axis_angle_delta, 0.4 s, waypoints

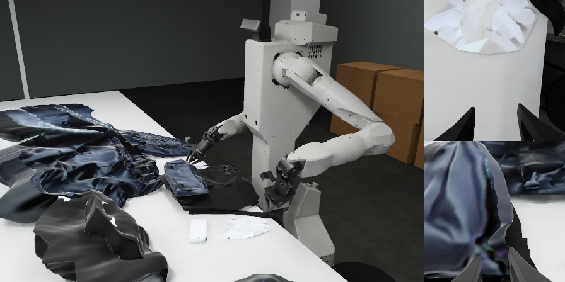R 441 -95 123, 75 9 -65, 5 -100 -8, 25. L 283 528 167, 6 -33 -94, -98 -18 0, 42. Camera 967 1698 927, -32 -88 -34, -94 34 0

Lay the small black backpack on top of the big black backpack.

right position: -1.0 0.2 -1.0; rotation: -0.53 0.85 0.09 2.1; gripper: 0.0
left position: 0.0 0.0 0.0; rotation: 0.79 -0.38 0.48 0.1; gripper: 4.4
